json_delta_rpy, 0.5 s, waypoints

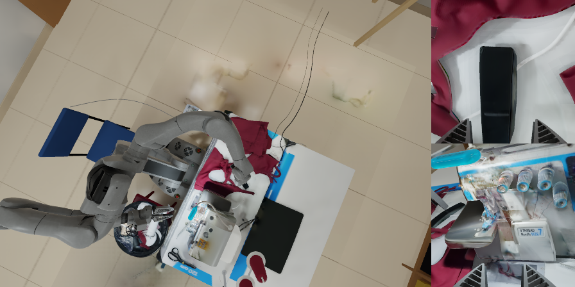R 206 -168 184, 80 32 -50, 23 -94 -24, 33. L 559 196 60, 27 -15 -95, 48 88 0, 59. Camera 310 282 1206, -3 6 -100, 91 42 0

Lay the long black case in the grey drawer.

{"left": {"position": {"x": 0.3, "y": -3.6, "z": -40.8}, "rotation": {"roll": 0.0, "pitch": -0.1, "yaw": 0.0}, "grip": 0.50}}
